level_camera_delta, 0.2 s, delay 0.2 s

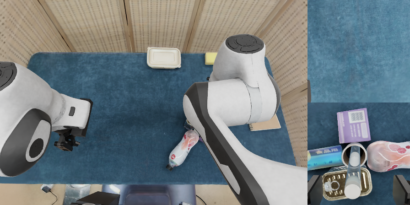R 219 596 184, 12 98 -14, -66 -2 -75, 61. L -229 559 119, 2 100 -2, -8 -2 -100, 85. Camera 866, 1 94 35, 100 -1 0

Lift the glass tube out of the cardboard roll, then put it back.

R494510520498512496501
